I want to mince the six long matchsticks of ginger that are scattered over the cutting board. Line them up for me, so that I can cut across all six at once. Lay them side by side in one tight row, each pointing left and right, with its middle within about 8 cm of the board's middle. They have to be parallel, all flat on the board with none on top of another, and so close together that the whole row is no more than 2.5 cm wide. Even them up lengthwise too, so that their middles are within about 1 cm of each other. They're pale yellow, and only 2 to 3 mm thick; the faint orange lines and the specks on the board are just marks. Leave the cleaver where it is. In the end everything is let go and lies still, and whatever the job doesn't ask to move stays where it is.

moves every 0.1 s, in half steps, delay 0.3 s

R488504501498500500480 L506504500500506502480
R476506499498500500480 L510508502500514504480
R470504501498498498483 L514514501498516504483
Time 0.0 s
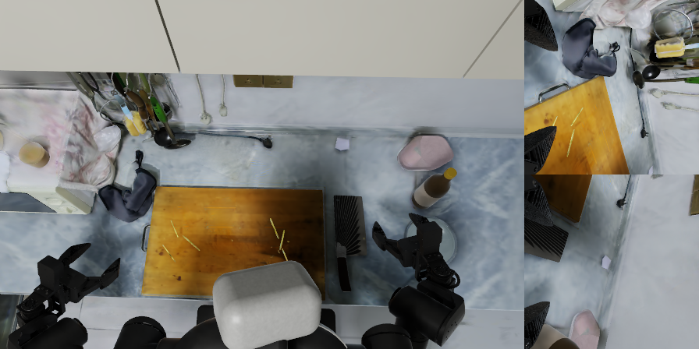C568 R589774325484558580598497522093e571766207 L393777304536557574591498458093e421756192

R470508499498498498492 L512514499498516504493e467476486
R474506499 L512512499498514502500e467474482
R474508499498498500480e512496493 L510516498496514504480
R474508499496498500480e518496495 L514514499498516504480
R472508497496498498484 L514514499498516504484
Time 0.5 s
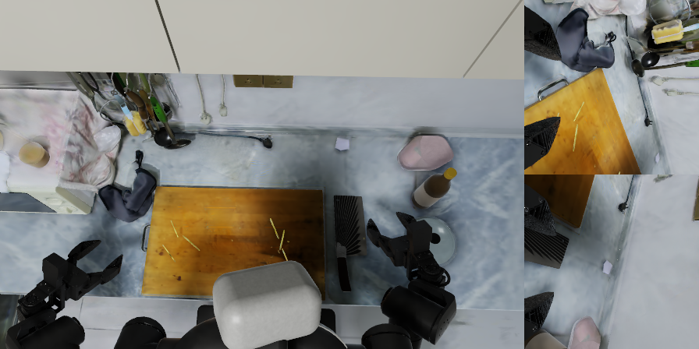C568 R582775325484559579597497522073e571766207 L396779305543558569585501447073e417754191

R470508499498498498493 L512514499498516504494e472480495
R472506499 L512512499500514502500e472478493
R476508499498498500479 L510514498498514504479
R474510499496500500480 L512514499498514504479
R472510499496500500484 L514514499498516504484
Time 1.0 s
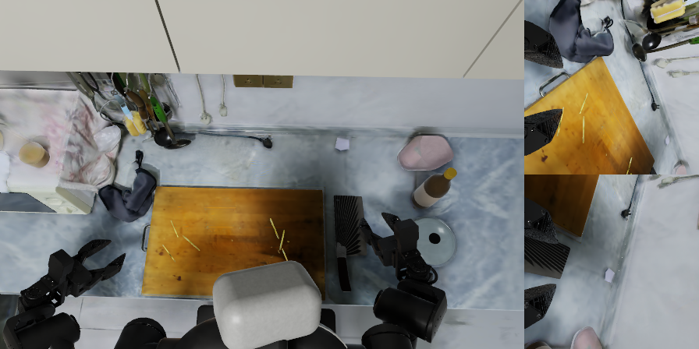C568 R576777325483561578597497523053e572766206 L399781305549560563577504436053e411750191

R468504502498498498494 L512514499498516504494
R474504501 L510512500498514504500
R474506503 L510512500498514504500
R474510501498498500500 L512514499498516504500
R470512499e506500504 L512514499500516504500
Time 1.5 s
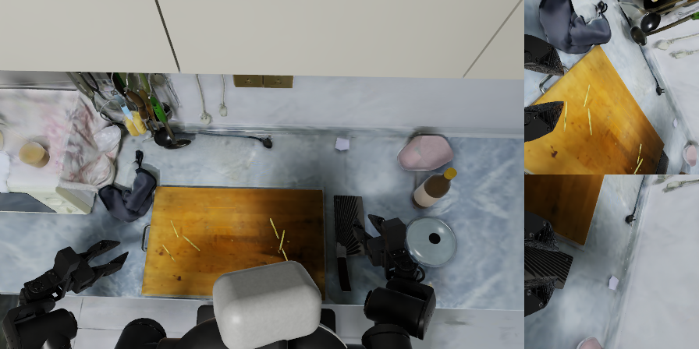C568 R569780325484563576597497524033e571766207 L402784305555562556568506427033e406748192

R472510501498498498500 L512514501500516504500
R476506499 L510512502498514502500
R476506499498498500500 L512510501498514502500
R474508501 L512512501500514504500
R472510503498498500500 L512514499500516504500
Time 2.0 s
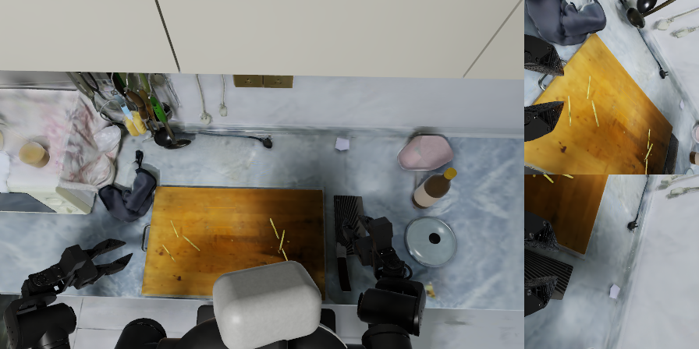C568 R563783325483565574597497525033e571766207 L405787305559565548557508418033e401747195

R470512501 L512514499498516504500
R478510501498498498500 L510512502498514504500
R476510499496498498500 L510510502498514504500
R476510501 L510512500498516504500
R472510503 L512514501500516504500
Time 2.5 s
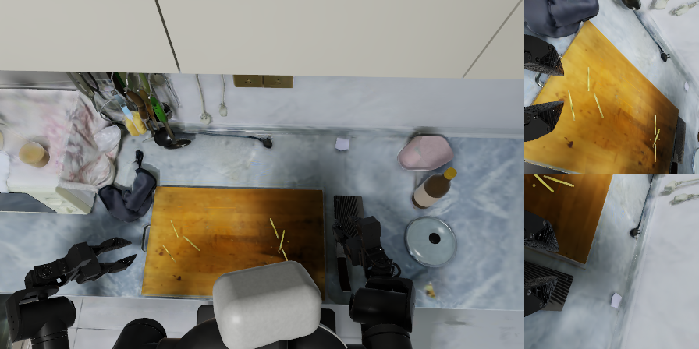C568 R556785325482566573596497526033e569767208 L407790305563567540546510412033e397746198

R472512501498498500500 L512514501500516504500
R476514499 L510512500498514504500e477486515
R476512501496500500500 L510512500498514504500e475484515
R474512501 L512514499498516504500
R472510503498498500500 L512516499498516504500
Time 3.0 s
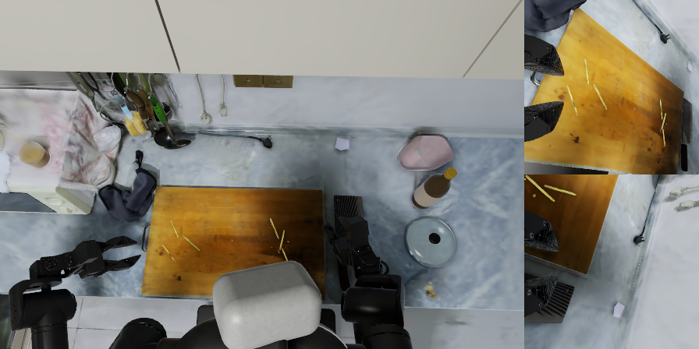C568 R550788325482568571596497527033e568768210 L410793305565569532533511406033e393745202

R472514501 L510514500498516504500
R478512501498498498500 L510512500500514504500
R476512499 L510512502500514504500
R476512501498500498500 L510512500498516504500e477484521
R472514499 L510514500498516504500e475482523
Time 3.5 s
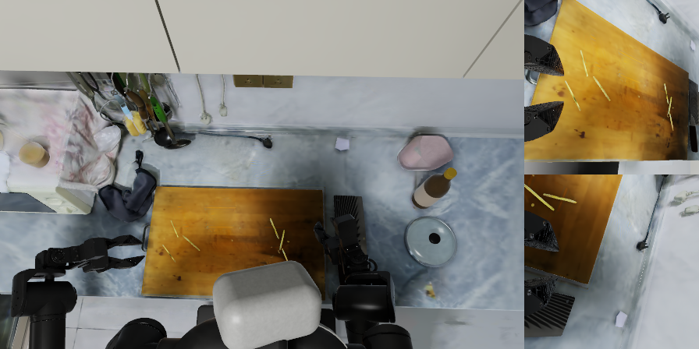C568 R544791325481570569596498528033e565768212 L412796305566572523520512403033e388742207

R472514501496498500500 L510514500498516504500
R478512501 L510512500498514504500
R478510503 L508512502500514504500
R476514501498500498500 L510514500500516504500
R474518497 L510514500498516504500
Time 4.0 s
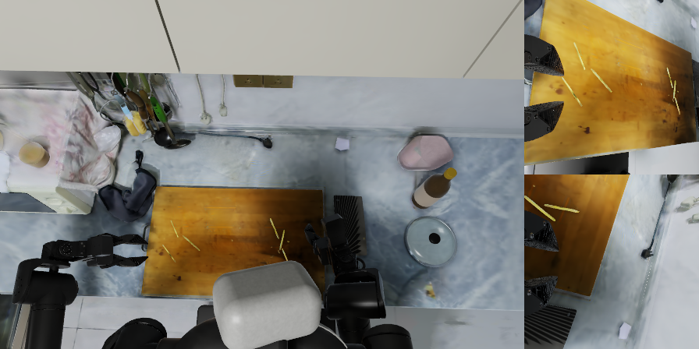C568 R538795325481572567596498529033e562769213 L415799305565575513507512401033e384740212

R474514501498498500500 L510514500498516504500e481484529
R476514501 L508512500498514504500e481482525
R478514501496498498500 L508512500498514504500
R476516499 L510512502500516504500
R474512503 L510514502500518504500
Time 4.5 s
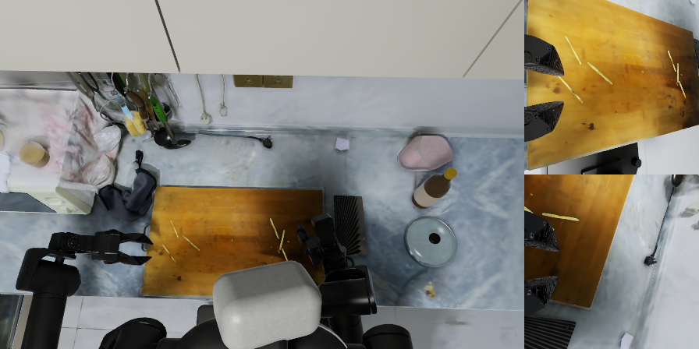C568 R532798325481573566595498530033e559769214 L417802305564577504493512401033e381738218

R474516499498498500500 L508514500498518506500
R482514497 L506512500498512504500
R482512501496500500500 L508510500498512504500
R478514503 L508514498498516506500e487486531
R474516501498498498500 L508512500500520506500e488484537
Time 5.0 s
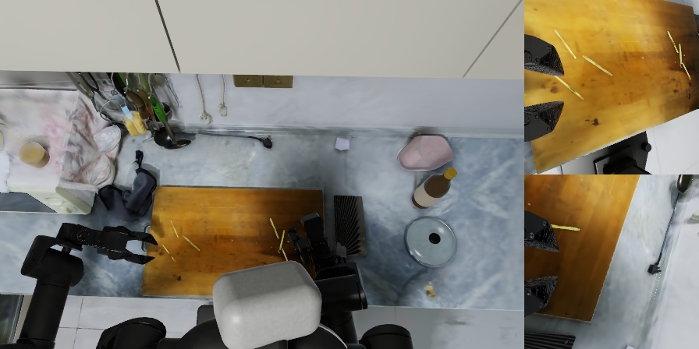C568 R526802325481575564595498531033e556770215 L419805306561579496479511403033e379736225

R478516499496498498500 L506512500498520504500
R476516499 L508514500498520506500
R478514503498500498500 L508514502500520506500
R476516499496498500500 L508512502500520506500
R480512501 L506510502498516504500e497492530
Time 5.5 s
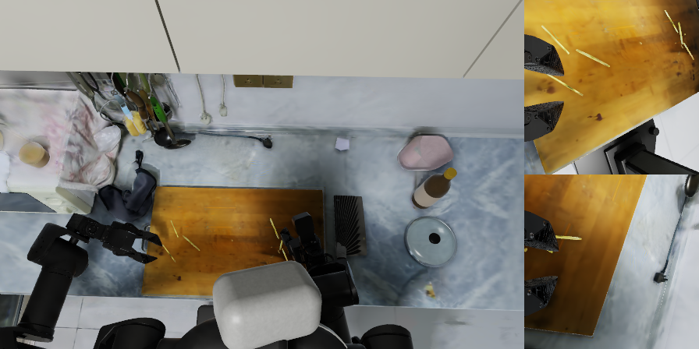C568 R521805325481576562595498531033e553770216 L421808305556582486463509407033e377734233

R484510501496498498500 L508508500498516504500e495490530
R486510501 L504510500498516506500
R486506505 L504510500500516504500
R486508501498500500500 L506508502500514502500
R488508501 L504506500500512504500e499492522
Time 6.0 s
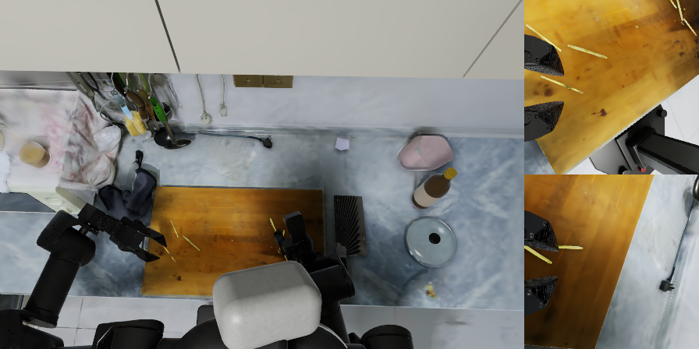C568 R516808325481578559594498533033e552770218 L422810305549584477449506414033e378734240

R496504504 L504504500500508502500e493484516
R496506502498498500500 L500504498498508504500
R492506502 L502506500498510504500
R492506502 L504504500500512502500
R494504500498500498500 L506504500500510502500e499492518
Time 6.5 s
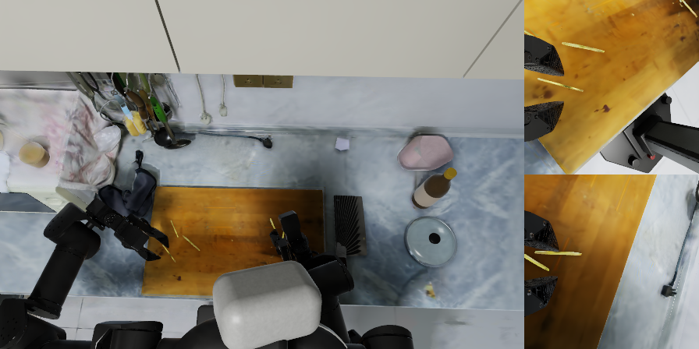C568 R513810325480579558594499533033e552770220 L423812305544585473441505420033e378734245

R492504500 L504504500500508502500e497488520
R494502504 L500504500498510504500
R494504502 L502504500498510502500
R496504502498500500500 L504504502500506500500
R496504500 L502504500500506502500e497488514
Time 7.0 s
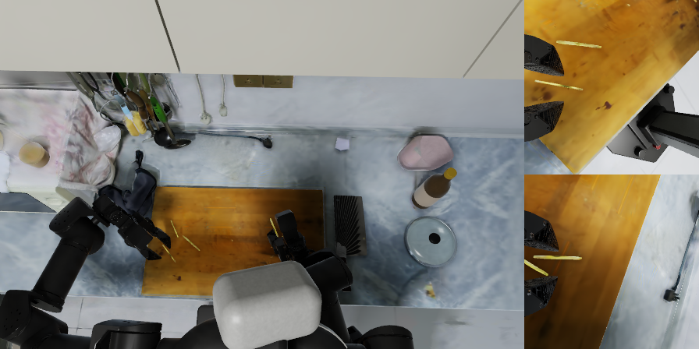C568 R511812325481580557594499534033e552770222 L423813305539586469433503425033e379734249

R498502502 L502504498500510504500e497486518
R494504502498498500500 L500502498500512504500
R494506502 L500504498498512504500
R494504502 L502504500498512504500
R492504500498500500500 L506504502500512502500e503494520
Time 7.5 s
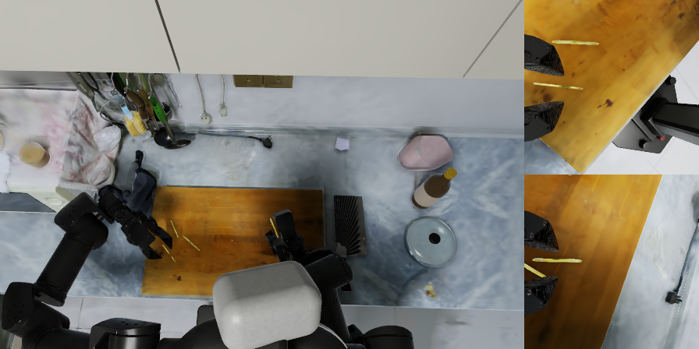C568 R510813325481581555594499534033e552771223 L424813305535587466428502431033e379733252

R494504500 L504504502500508502500e499488518
hold
hold
hold
hold
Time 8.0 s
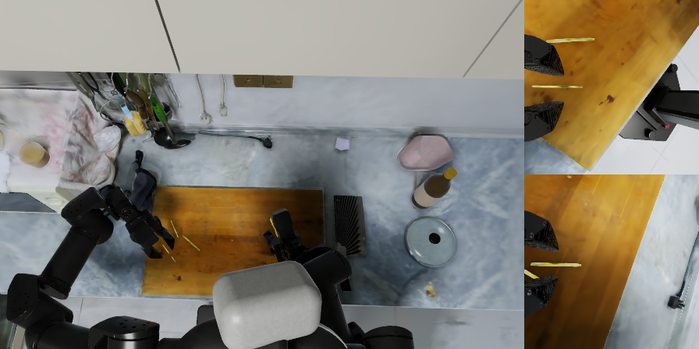C568 R509814325480582554594500535033e552771225 L425814305530588463422500437033e381733256

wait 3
R498502502500500500491 L500502500500500500492
R498504504500502500491 L502502500500500500492
R498504506500502500493 L502504500500500500494
R498504506 L502504502
R498504506 L504504502e496488508
R498504506500502500500 L504504500e494484508
